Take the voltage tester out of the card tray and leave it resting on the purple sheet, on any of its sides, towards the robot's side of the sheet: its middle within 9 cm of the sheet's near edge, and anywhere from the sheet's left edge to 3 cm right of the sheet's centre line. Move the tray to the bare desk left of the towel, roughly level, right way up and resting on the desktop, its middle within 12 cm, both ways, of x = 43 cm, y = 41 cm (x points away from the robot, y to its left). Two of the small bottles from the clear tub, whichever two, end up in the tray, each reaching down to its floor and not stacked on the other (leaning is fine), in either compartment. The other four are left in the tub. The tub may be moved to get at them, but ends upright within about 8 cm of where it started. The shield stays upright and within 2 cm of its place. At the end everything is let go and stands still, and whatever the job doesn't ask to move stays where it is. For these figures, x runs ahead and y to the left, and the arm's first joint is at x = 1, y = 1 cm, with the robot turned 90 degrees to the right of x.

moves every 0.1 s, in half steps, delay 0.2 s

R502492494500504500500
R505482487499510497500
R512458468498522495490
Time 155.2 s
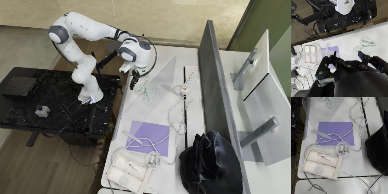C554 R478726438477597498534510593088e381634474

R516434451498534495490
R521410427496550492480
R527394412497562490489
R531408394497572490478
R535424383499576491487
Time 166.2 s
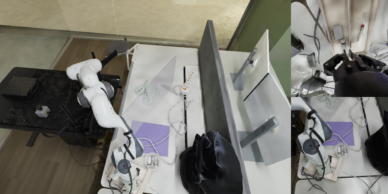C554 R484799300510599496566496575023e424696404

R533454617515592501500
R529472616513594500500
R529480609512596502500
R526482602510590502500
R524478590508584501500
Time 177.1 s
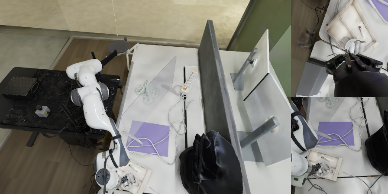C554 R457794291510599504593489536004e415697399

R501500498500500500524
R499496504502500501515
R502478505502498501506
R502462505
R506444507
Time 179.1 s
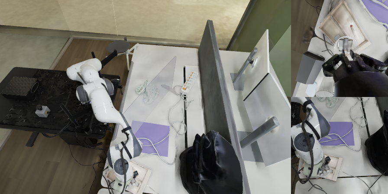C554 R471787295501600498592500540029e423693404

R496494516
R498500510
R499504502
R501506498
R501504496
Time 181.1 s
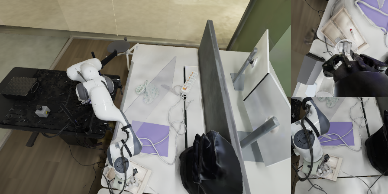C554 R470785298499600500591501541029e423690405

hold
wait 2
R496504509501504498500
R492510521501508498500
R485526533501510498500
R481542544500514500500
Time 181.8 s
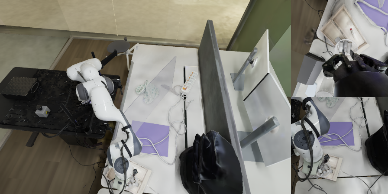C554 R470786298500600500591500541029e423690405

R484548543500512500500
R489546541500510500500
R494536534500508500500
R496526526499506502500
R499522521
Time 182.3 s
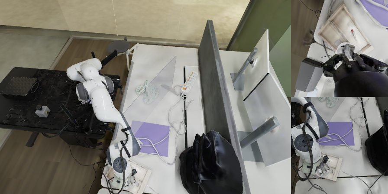C554 R467796301500600500593500537029e424690405

R500526522
R502532522
R504538523
R505540521
R505542521
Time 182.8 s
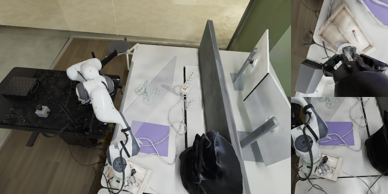C554 R467797301500600499593500537028e424690405

R507540522
R507540522
R507540522
R507540522
R507540522
R505540521
R507540522502504501471
R507538522502504501471
R507538522502504501473
R502540522501504503482
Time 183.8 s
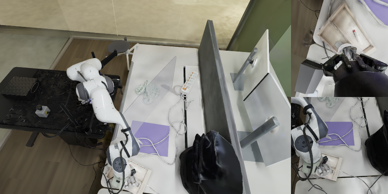C554 R467798301501600499593500537017e424690405

R496538518501504503492
R490538515
R490538515
R490538515
R490538515
R490538515
R490538515
R490538515
R490538515501504503514
R490538515501504503510
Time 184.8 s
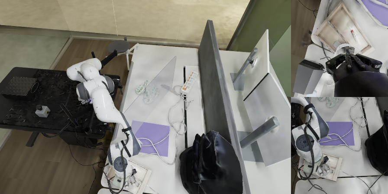C554 R469798301501600500593499537001e424690406

R490538515501504503514
R493538514501504503505
R493536514501504503508
R494536515501504503505
R494536515501504503510
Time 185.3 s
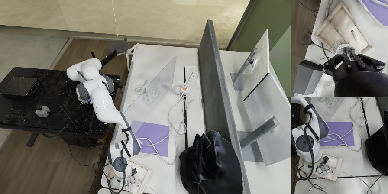C554 R468798301501600500593499537015e424690406

R493534514501504503507
R492536516500504504505
R492540516
R492540516
R492540516
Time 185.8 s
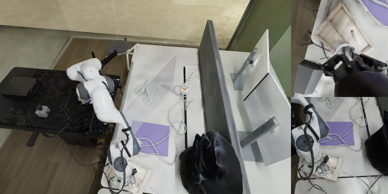C554 R469798301501600499593499537026e424690406

R492538516
R492538516
R492538516
R492538516
R492538516
R492538516
R493534514
R494528511
R498514506
R500498500
R504484500500504504500
R509470499500502506500
R519462501500500513500
R528460504498498516500
R530470505496498518500
R528482504496500518500
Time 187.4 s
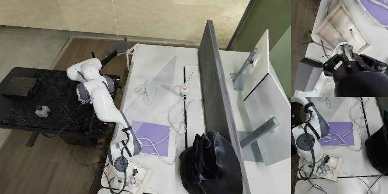C554 R472792300500600499592501538026e425691406

R514494503497502514500
R501500503498502512500
R491502501498504510500
R489500502499504508500
R490498503499504508500
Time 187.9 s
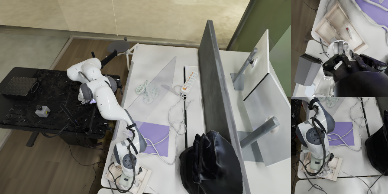C554 R476791300496600497592505540026e428692407

R492496504499504508500
R496498505500502506500
R499498504
hold
hold
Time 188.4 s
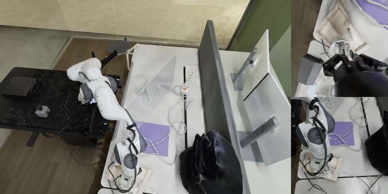C554 R475791301493600497592508538026e428692407

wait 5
R499504502500502500500
R499508502500504500500
R496518505500508500504
R495524507500510500500
R496528505500508500500
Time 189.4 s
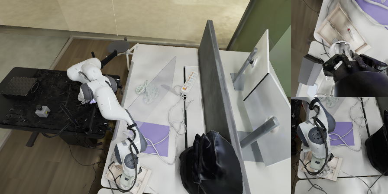C554 R474791301492600497593508537026e428693407

R497530503
R499528502
R500528500
R503524499
R503524497
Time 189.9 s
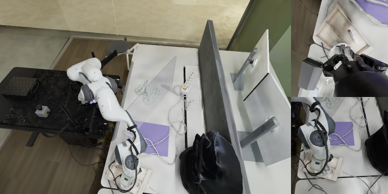C554 R473796302491600499594509534030e428695407

R505520498
R505518498
R505516498
R505516498
R505516498
R505516498
R505516498498500495470
R504516501497500497470
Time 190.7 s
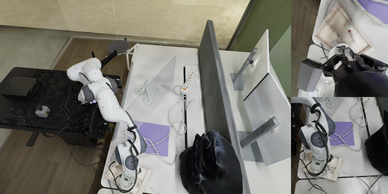C554 R473798302491600498594509534029e429695406

R503518503499500497472
R499518502499502497481
R493518502499502497490
R495518502
R495518502
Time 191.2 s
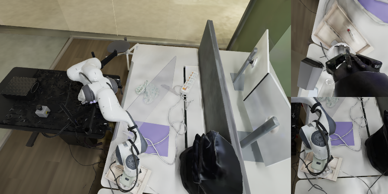C554 R474797302491600497593509534000e429695406

R494518504
R494518504
R494518504
R494518504
R494518504
R494518504
R494518504
R495512502
R496504500
R491494501501502496500
R487484500502502494500
R473482505504502489500
R460480509506500485500
R458486514506500483500
R464490523506498483500
R481496527506496485500
R495504530505496487500
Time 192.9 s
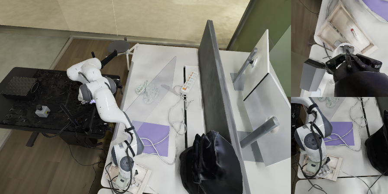C554 R467797300494600498595506532000e426693406

R502508529504496489500
R507510528502496490500
R507512528502496490500
R507514528502496490500
R507514528502496490500
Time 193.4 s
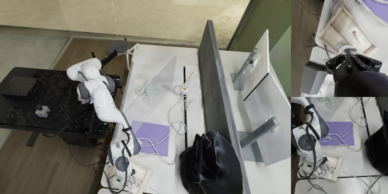C554 R465799302496600499595504532000e425689406

R507514528502496490500
R508514529504496491500
R509514527504496491500
R512508524502496490500
R513504522501496492500
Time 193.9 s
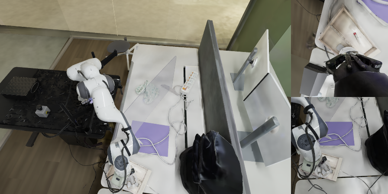C554 R464800303496600499595504532000e425688407

R513502522501496492500
R513502522503496493500
R513502522503494493500
R511502521503496493500
R508502518504498495500
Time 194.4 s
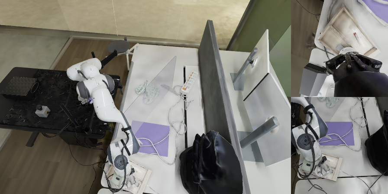C554 R465801304497600499594503533000e425688407

R504502517504498495500
R504502512
R501502509
R499502508
R498502506
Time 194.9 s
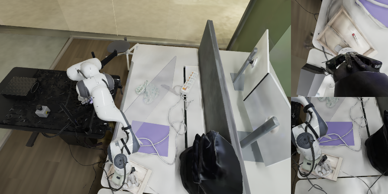C554 R466801305499600499594501534000e425686407

R496502505
R497502503
R497502503
R495502502
R495502502
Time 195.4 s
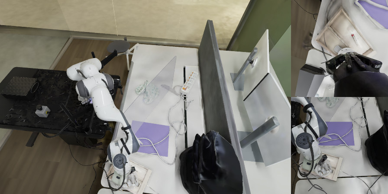C554 R466801306500600500594500534000e424686407

R496496499
R497488497
R498468493
R500448489
R506432472499500502514
R509422459501500503507
R518426430499500502521
R524438407499500502513
R523460404497502503521
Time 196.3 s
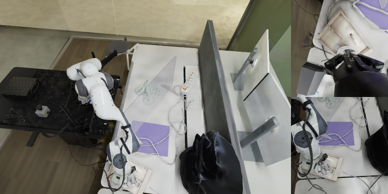C554 R468792304501600501594499534009e423687406

R523482410497502503512
R517500432494502504505
R515506450494502504500
R513502466494504504500
R511496476494504504500e501556492
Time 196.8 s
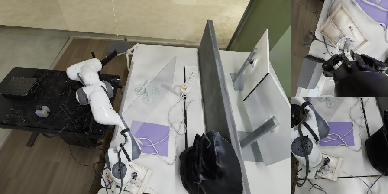C554 R470788294502600503594498535030e422700401

R507490481494504504500e501538496
R504488484494504504500
R504484482494504504500
R506474479490502503500
R509464476489500500500e502504501
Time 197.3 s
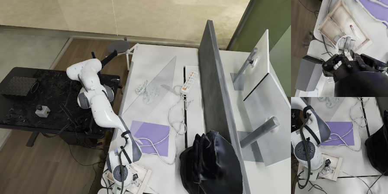C554 R470792294500600505594499533030e421707400

R510462478491498501500e502494501
R512468485492498499500
R511482493e504494501
R506498500e502492501
R503502503
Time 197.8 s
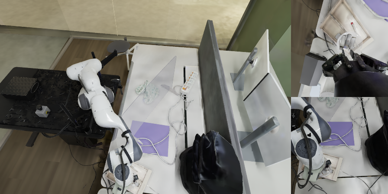C554 R471787291499600500594501534030e421709400

hold
R503502503e502494501
R500500504e502494501
R499498504e500494500
R499494504e500496500
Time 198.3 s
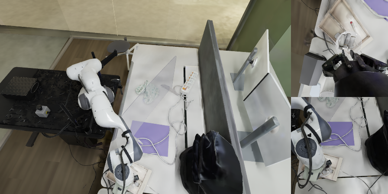C554 R471788290500600500595500533030e422708400

R499494504
R499498502
Re499508497
hold
hold
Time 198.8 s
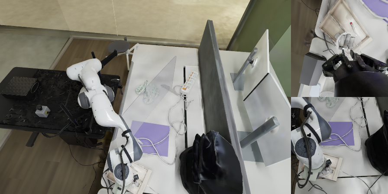C554 R471787291500600500594500534030e422706400

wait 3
R500506500500512500500
R499510504500522500500
R496520509500542500500
R494528517499558502500
R493530519501552503500
R495528519501540503500
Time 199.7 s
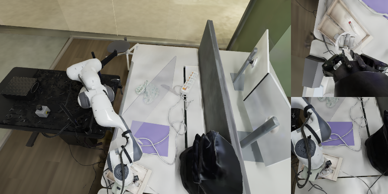C554 R471791291500600500599500517030e423705401

R496524516502526501500
R498524512502516501500
R498522512502510501500
R498522510502508501500
R501518509500506500500
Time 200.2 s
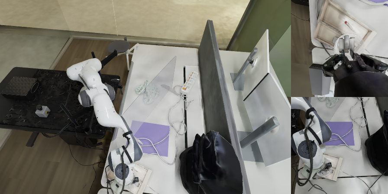C554 R470796293500600500600500505030e424704401

R502516507500506500500
R502512507500506500500
R501506509502506501500
R501506509502506501470
R504506508502506501470
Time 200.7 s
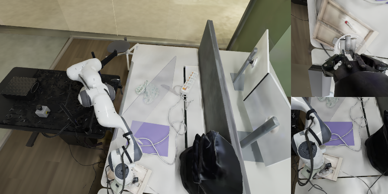C554 R470797293500600500600500505030e424704402

R501508509502506501472
R499508508501506503481
R498506506501504503490
R498508506
R498506506
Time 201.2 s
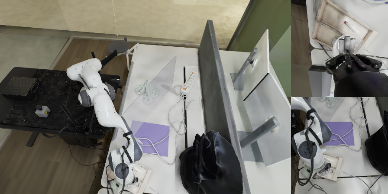C554 R470797293500600500600500503000e424704402

R498506506
R498506506
R498506506
R498506506
R498506506
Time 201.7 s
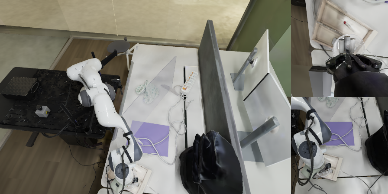C554 R471797294500600500600500502000e424702402

R498506506
R498506506
R498506506
R498506506
R498506506
R498506506
R498506506
R498506506
R498506506
R498506506
R498506506
R498506506
R499502504
R499500504
R500488504
R500478506
R501466515
R500452523
R498450523
R497450518
R496462511
R494474504
R494482498
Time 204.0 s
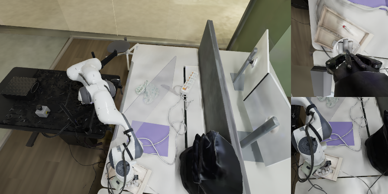C554 R471792298500600501600500502000e425697404

R496486494
R499486491
R501486492
R502488494
R501492498
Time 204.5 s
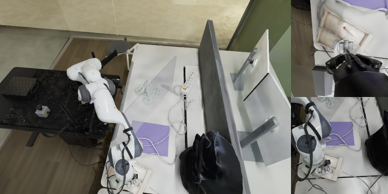C554 R470791298499600501600501502000e425694405

hold
hold
hold
hold
hold
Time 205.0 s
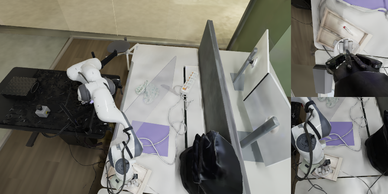C554 R470790297499600500600501502000e425693405

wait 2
R500504504
R500508511
R501516526
R500520540
R500522547
R497522548
R496520539
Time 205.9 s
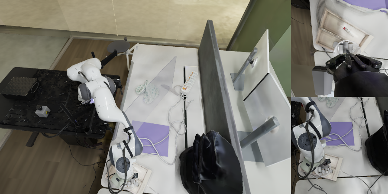C554 R471794302499600499600501503000e426691407

R494520528
R496518518
R498518512
R499516508
R501514509
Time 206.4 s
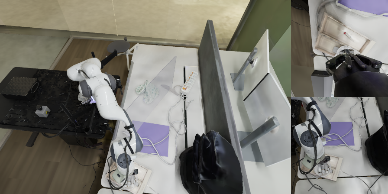C554 R470798306498600500600502503000e427688409

R504512508
R504514508
R504514506
R504514506
R504512501
